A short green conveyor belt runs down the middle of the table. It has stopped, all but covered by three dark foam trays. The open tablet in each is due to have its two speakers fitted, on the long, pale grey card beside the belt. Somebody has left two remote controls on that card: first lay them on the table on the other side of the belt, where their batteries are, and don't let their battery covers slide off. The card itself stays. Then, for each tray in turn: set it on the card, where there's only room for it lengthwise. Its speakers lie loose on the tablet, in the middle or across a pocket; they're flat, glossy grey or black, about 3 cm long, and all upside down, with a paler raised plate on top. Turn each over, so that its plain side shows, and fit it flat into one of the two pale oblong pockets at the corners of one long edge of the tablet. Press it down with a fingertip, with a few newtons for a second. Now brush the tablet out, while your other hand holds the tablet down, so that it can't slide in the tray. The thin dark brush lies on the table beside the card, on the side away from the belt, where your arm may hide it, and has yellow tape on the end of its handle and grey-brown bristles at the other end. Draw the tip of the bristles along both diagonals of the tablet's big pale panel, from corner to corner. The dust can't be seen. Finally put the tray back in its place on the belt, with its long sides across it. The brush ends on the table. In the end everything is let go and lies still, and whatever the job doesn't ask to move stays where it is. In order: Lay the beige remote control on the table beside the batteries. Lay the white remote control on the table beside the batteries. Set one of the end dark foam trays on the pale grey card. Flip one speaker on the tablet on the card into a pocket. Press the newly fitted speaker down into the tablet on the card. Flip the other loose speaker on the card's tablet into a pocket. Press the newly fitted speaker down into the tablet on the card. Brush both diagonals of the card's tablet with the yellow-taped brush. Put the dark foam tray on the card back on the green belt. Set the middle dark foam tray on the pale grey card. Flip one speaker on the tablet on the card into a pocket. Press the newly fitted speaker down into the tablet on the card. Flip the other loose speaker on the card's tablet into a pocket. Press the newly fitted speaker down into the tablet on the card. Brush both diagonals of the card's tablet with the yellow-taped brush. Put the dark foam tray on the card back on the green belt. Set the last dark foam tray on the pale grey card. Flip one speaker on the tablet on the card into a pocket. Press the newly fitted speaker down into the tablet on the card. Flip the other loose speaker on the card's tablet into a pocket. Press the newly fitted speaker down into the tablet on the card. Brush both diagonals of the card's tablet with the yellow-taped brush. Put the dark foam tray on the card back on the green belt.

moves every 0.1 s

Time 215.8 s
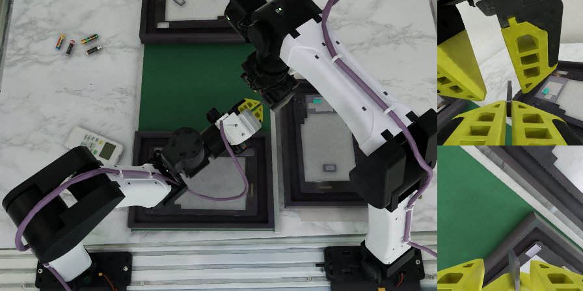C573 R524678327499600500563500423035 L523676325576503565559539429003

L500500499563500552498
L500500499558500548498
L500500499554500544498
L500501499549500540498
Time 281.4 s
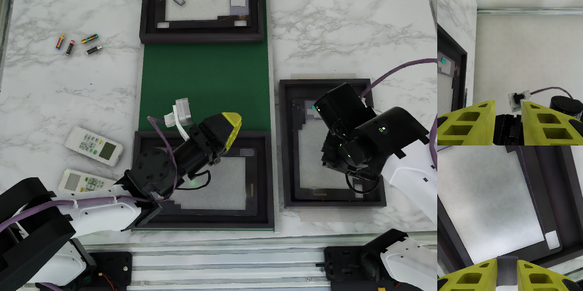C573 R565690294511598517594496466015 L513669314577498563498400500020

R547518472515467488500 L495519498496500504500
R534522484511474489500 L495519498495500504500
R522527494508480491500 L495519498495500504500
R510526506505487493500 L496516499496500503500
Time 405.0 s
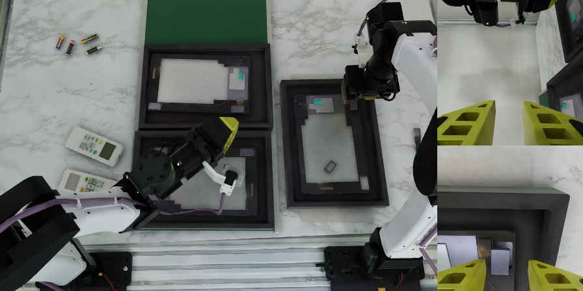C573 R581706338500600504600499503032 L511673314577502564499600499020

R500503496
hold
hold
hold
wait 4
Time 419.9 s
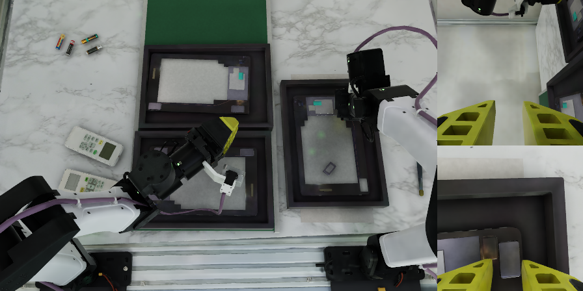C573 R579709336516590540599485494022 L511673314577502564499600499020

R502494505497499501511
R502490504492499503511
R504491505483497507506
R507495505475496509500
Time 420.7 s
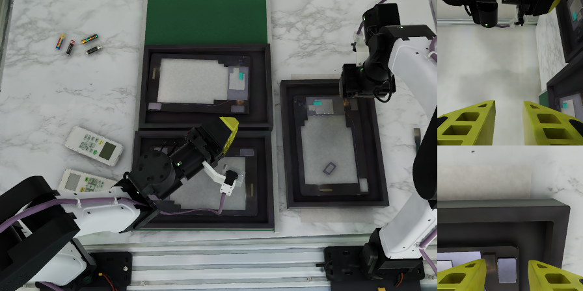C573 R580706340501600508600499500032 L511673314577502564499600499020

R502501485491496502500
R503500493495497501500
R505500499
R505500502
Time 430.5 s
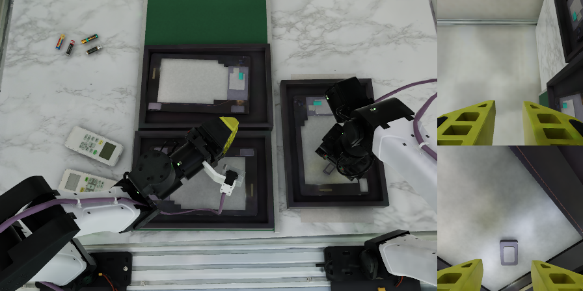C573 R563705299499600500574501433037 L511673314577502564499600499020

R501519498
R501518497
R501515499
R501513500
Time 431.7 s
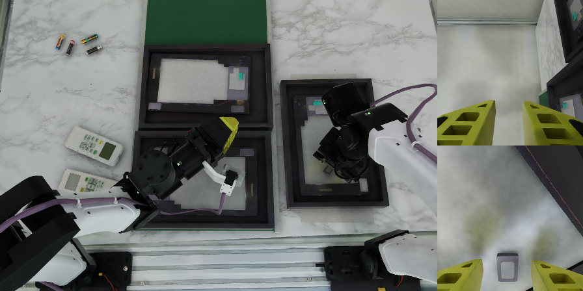C573 R563709299499600500576501435037 L511673314577502564499600499020

hold
hold
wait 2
R501500499500500499472
R501500499500500499472
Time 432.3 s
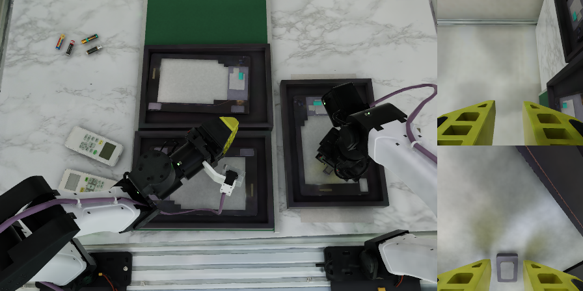C573 R563710299499600500576501435020 L511673314577502564499600499020

R501500499500500500485
R501499500500501500495
R501499500500501500495
R501500500500501500495
R501499500500501500504
hold
R501489500 L506501505
R501478500 L513503510
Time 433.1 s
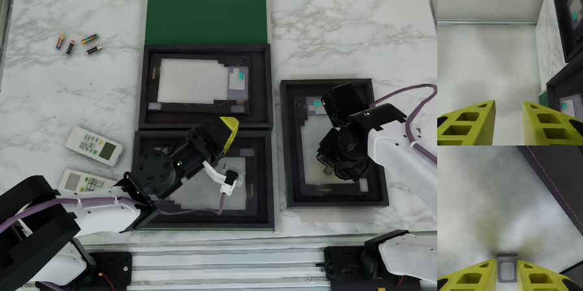C573 R563709298499600499576500435015 L511673314577502564499600498020

R500458501 L519504516
R498440504 L521503518
R485438519502503500500 L522501518
R475445529499506499500 L522500518
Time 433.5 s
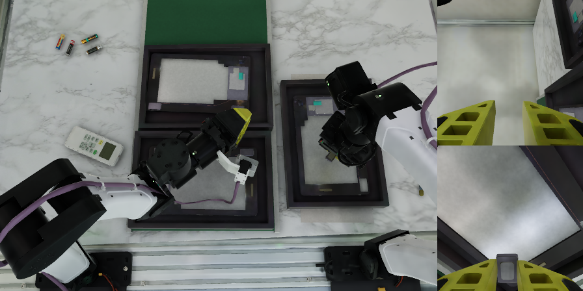C573 R560694305498600503576504435015 L518676320576503564498600498020

R464459538497508499500 L519500516
R460470543495510498500 L516501514
R459474544495512498500 L510500508
R458472546496513499500 L506500504
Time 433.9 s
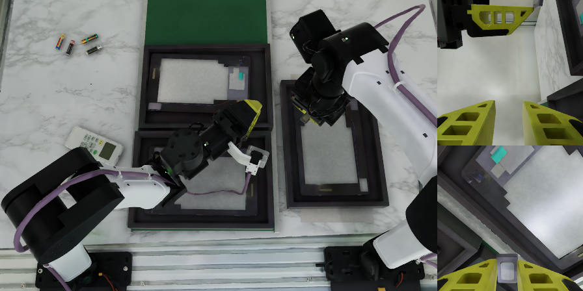C573 R545684323498600503572504431015 L522676324576502564499600498020

R460475536496512499500 L502499502
R463479524495511498500 L502499502
R472487501494509497500 L502499502
R480493486494507497500 L502499501
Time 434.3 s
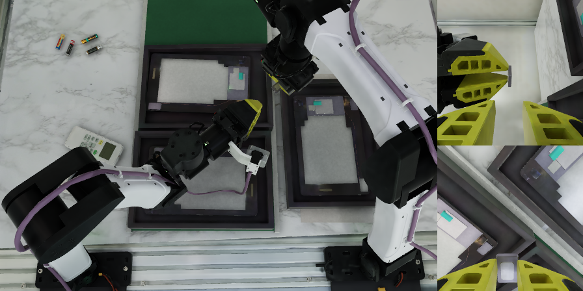C573 R532678334497600503567504426015 L523676324576502564499600498020

R492497481494505497500
R498497488496505498500
R501497494498504499500
R501497496498503499500
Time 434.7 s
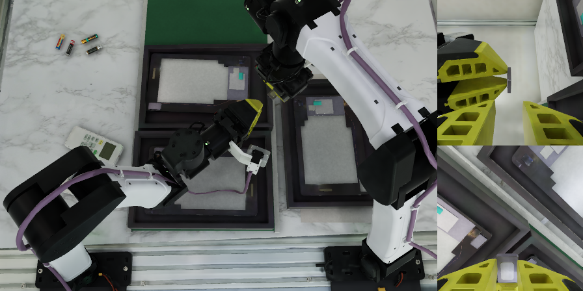C573 R531678330499600500565501424015 L523676324576502564499600498020

R501497496498503499500
R500497497
R500497498
hold
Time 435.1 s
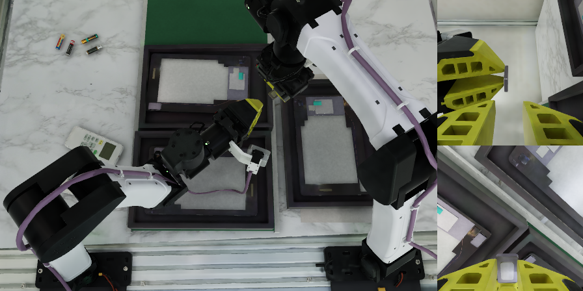C573 R531677330499600500564501423015 L523676324576502564499600499020

R499501499
R499502499
hold
hold
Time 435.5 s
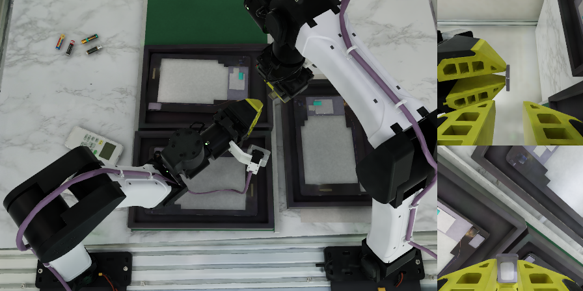C573 R531677329500600499563499422015 L523676324576502564499600499020

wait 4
R496500497
R493501494
R493501495
R494501495
R495501495
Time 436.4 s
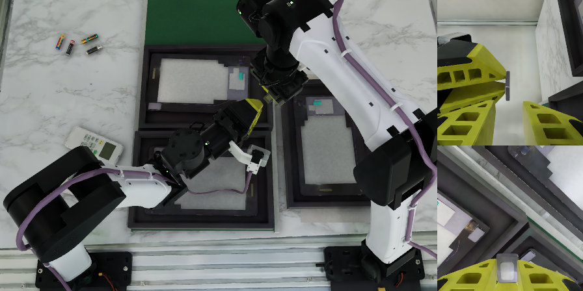C573 R528677328500600499564499423015 L523676324576502564499600499020

R495502494
R496502495
R496502495
R496502495
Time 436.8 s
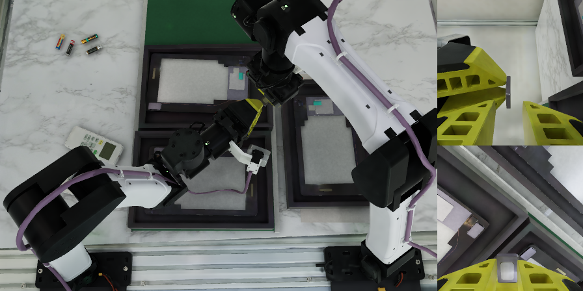C573 R527678327500600498564499423015 L523676324576502564499600499020

R496502495
R497502496
R499501498
hold
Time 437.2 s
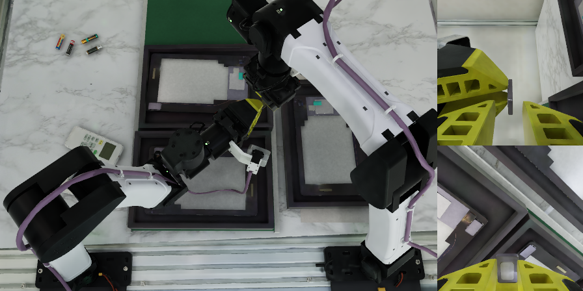C573 R525678325500600498564498423015 L523676324576502564499600499020

hold
hold
hold
R499497501
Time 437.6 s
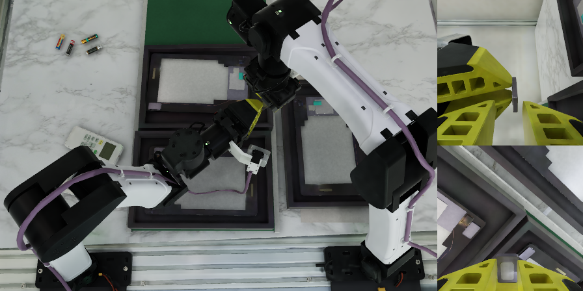C573 R526679325502600497563497423015 L523676324576502564499600498020

R499496500502500502500
R499495500
R499495500
R499495500
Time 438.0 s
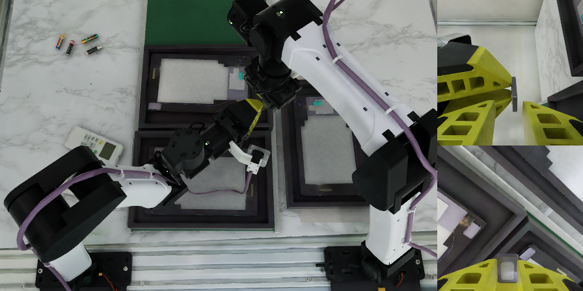C573 R526679325501600498563498423015 L523676324576502564499600498020

R498496500
R499498500
hold
hold
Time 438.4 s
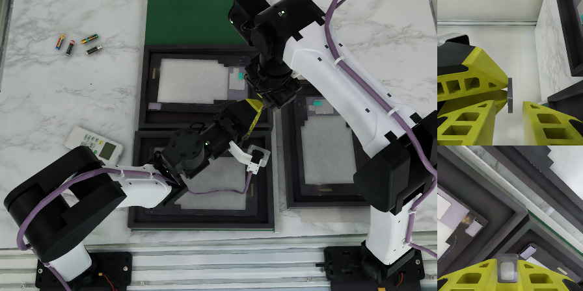C573 R526678325500600499563499423015 L523676324576502564499600498020

hold
hold
L500499500501500500480
L500499500501500500480
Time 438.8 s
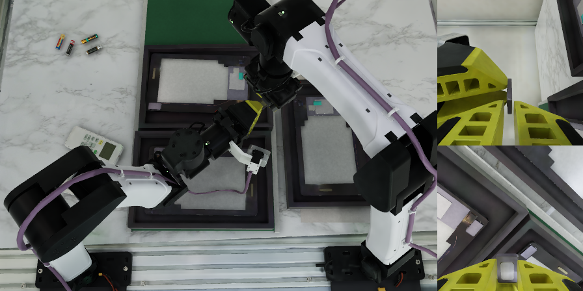C573 R526678325500600499563500423015 L523676324576502564499600498005

L500499500501500500494
hold
hold
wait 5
R500501500500499500521
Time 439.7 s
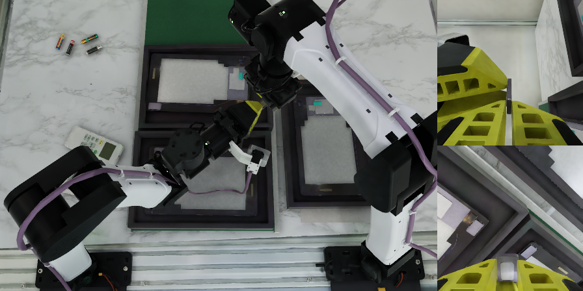C573 R526678325500600499563500423018 L523676324576502564499600499003

R500501500500499500521
R500500500500500500514
L500502500
R499499501 L500503500
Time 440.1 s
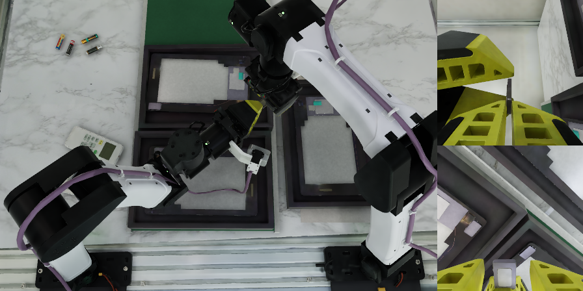C573 R526679325500600499563499423035 L523675324576500565500600500003

R499499501 L500503500
L500503500487500492498
R499498501 L500503500476500482498
R499498502 L500503500464500472498
R499498503 L500503500456500466498
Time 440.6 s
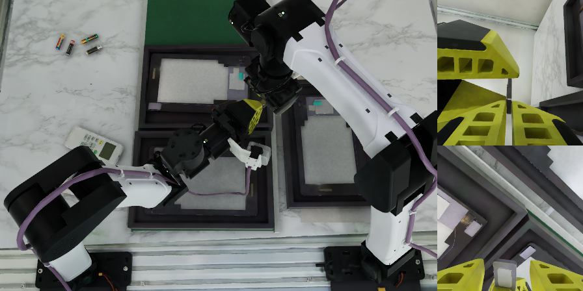C573 R526679325500600499563499423035 L523675324576500565511598486003

R498497505 L500503500449500461498
R498496506 L500503500445501456498
R499498504 L500502500439501452498
R501503501 L500502500435500448498
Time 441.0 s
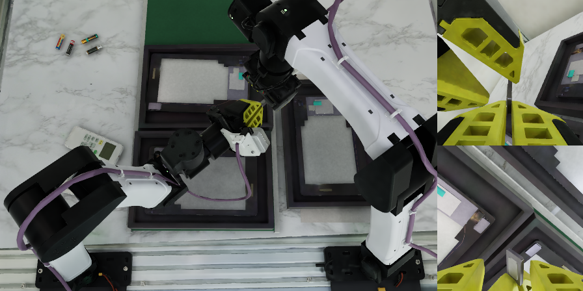C573 R525676327498600502563503423035 L523676324576501565546570445003

R502505500497500498500 L500502500431500445498
R502505500497500498500 L500502500428500443498
R502505500497500498500 L500502500428501442498
R502506499497499498500 L500502500428501443498
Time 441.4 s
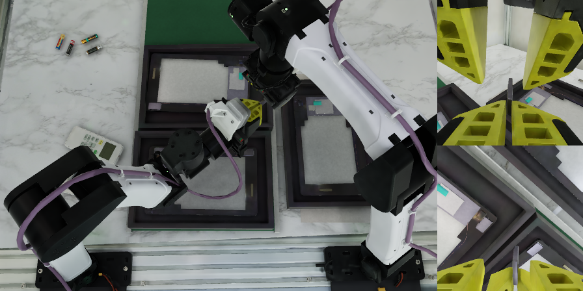C573 R524676327497600502563504423035 L523677324576502565564483425003

R502508498496499497500 L500502500431501445498
R502507497497499498500 L500502500434500448498
R501504498 L500502500439500452498
R501500499 L500502501443500455498
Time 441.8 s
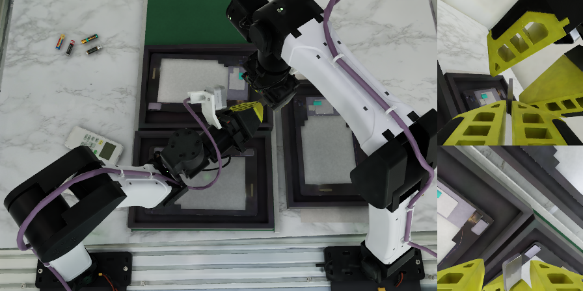C573 R525677327499600500564500423035 L523677324577503564539419457003

R501500498 L499503501448500459498
L499503501451500462498
L500503501465500473498
L500503500478500484498
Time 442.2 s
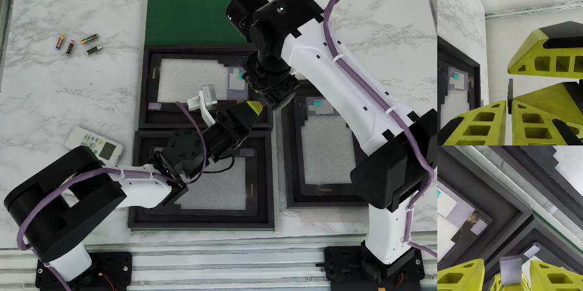C573 R525677326499600500564500423035 L523677323577502564510401492003

L500503500488500492498
L499503501493500496498
L499503501495500498498
L499503501497500499498
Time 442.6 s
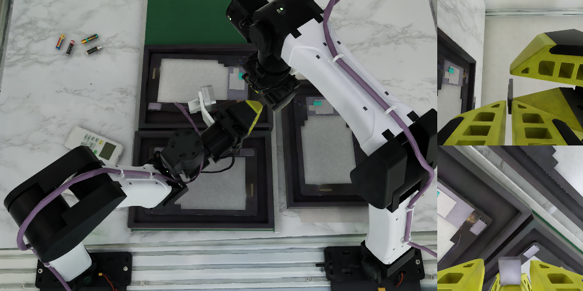C573 R525678326499600499564500423035 L523677323577502564503400501003

L500503500
L500503500
L500503500
L500503500
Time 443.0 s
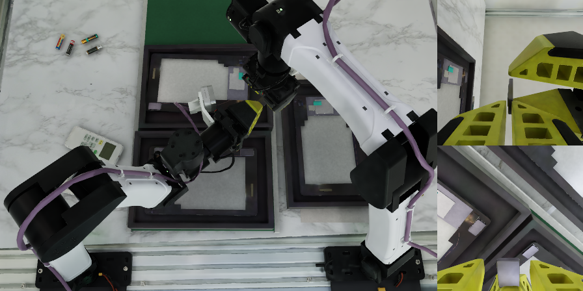C573 R525678326500600499564499423035 L523677323577503564502400502003

L500503500
L500503500
L500502500
L500502500
L500502500
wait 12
